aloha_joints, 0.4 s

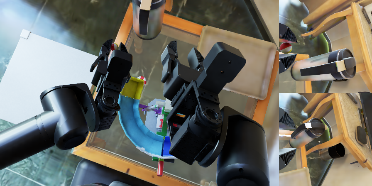R joints -2 -10 27 -138 -74 52 -72, 401 -5 462, 75 24 -61, 5 -95 -32, 40. L joints 1 32 -42 -113 36 29 60, 426 172 267, 83 22 -51, 7 -96 -29, 23. Camera 172 16 1086, 18 6 -98, 31 -95 0
[0.017, 0.554, -0.728, -1.969, 0.628, 0.511, 1.049, 0.24, -0.039, -0.179, 0.476, -2.406, -1.296, 0.907, -1.260, 0.42]

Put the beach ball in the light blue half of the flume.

[0.369, 0.438, -0.642, -2.331, 0.494, 0.722, 1.118, 0.00, -0.039, -0.179, 0.476, -2.406, -1.296, 0.907, -1.260, 0.42]
